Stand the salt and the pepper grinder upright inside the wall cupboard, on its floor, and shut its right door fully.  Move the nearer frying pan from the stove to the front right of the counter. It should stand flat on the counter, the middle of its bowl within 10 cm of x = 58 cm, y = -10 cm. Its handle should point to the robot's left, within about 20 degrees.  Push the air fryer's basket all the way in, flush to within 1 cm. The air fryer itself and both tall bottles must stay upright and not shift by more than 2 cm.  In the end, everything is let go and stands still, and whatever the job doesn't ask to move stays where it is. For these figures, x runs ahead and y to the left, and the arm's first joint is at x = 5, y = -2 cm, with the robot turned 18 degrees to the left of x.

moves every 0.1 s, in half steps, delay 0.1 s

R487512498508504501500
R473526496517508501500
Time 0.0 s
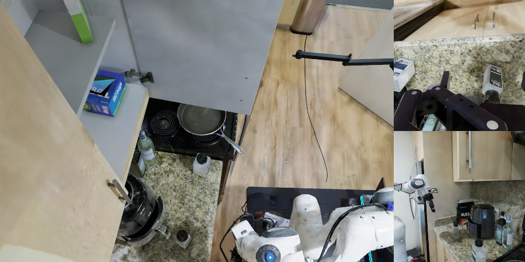C562 R538825298485595528469522408088e665763303

R454544495531514508500
R436556496538522515500
R426566497542526522500
R423568499540526526500
R425568501537524532500
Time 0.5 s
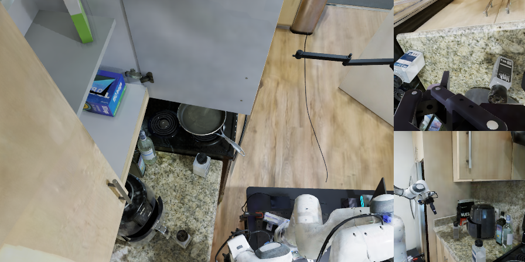C562 R529834296480586548457536417088e658760295

R425566501532522535500
R428566501526518541500
R430566501523514543500
R434570503516506547500
R439572505508500550500
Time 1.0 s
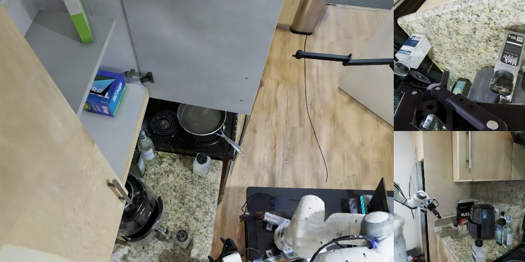C562 R517848294467570563440537428088e648759281

R444570508501492551500
R449568514496488551500
R454560523493482550500
R453550531494480549500
R466524537499486540500
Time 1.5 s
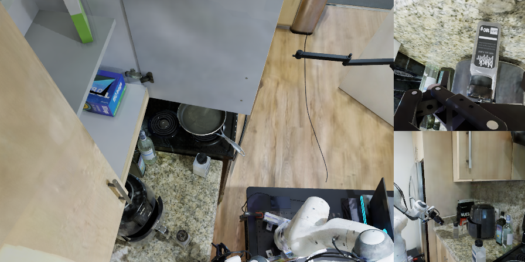C562 R507865291443563553441513421088e642765268

R468514543506490535500
R467506538505490530500
R468506530505490527500
R470506533505492525500
R476500531507496520500
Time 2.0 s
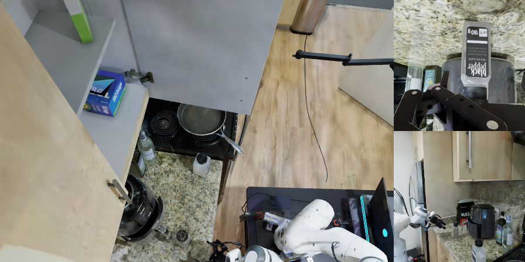C562 R503871295432557546445503416088e640778252

R479498528506498516500
R481496524506498513500
R481498521505498512500
R481500521503500510500
R480500522503500510500
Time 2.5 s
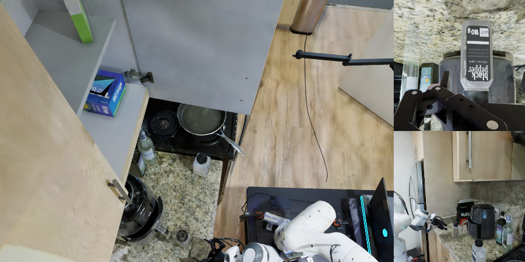C562 R501874297429554545447502415088e638786245

R480498522503500510500
R480494517503500510500
R483490514503500510500
R485486510503502510500
R485486507503502510500
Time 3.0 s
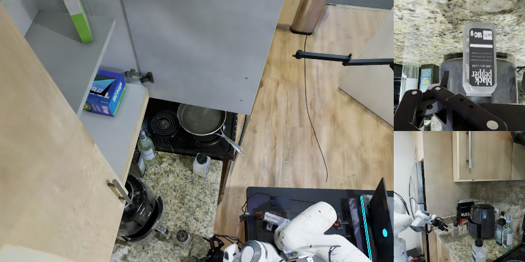C562 R500875298429554545447502415088e635790242

R485486507503502510500
R486486509503502510500
R488488510503500510500
R489490509504500507500
R492492506
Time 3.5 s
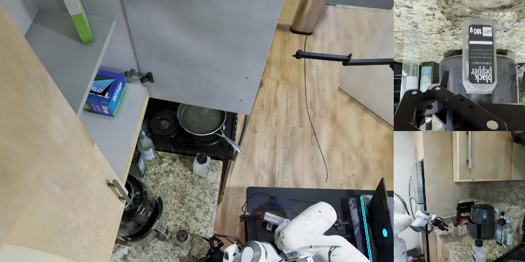C562 R499874299427551546447500415088e636792241

R497494503
hold
R502502496
R503504495
R503504497
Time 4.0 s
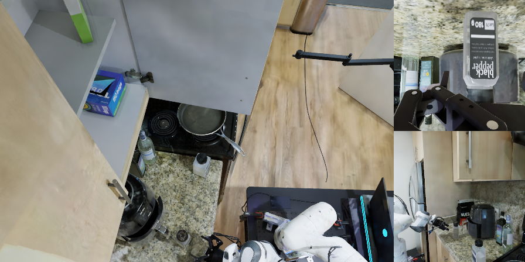C562 R498873300426549546447501415088e635796239

R503504497
R503504497
R491510505
R479516512
R462524524
R449528533
R437526540
R430524544
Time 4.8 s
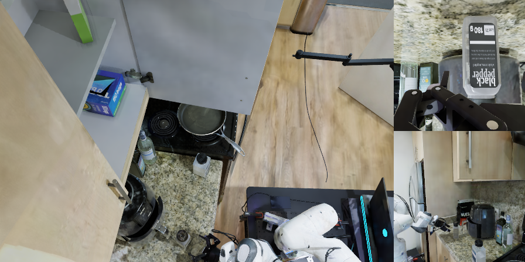C562 R493878302427552545446498416088e626798237

R431520542507496502500
R434518540508496501500
R443512532510494502500
R451508526510494502500
R466504516510494502500
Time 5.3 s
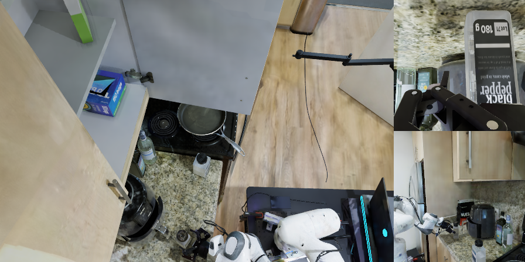C562 R483882309428553545446497416088e610805233

R476500509508496501500
R484496506508496501500
R488492502508496501500
R490492503508496501500
R491492505508496501500
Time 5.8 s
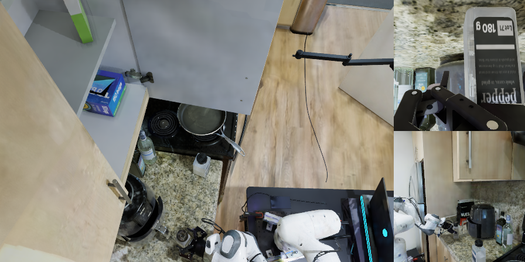C562 R481883310427552545446497416088e606809233

R491492505508496501460
R491492505508496501460
R493492504508496501460
R493492504506498500460
R495494504504498502460e500502500
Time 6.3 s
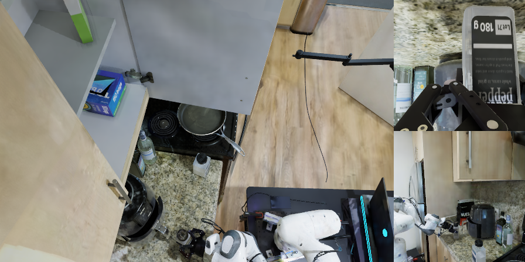C562 R480883311427551545447500415055e606809233

R497496500501498502460
R500498500500500500460
R506500500499500498460
R504488502
R506478500
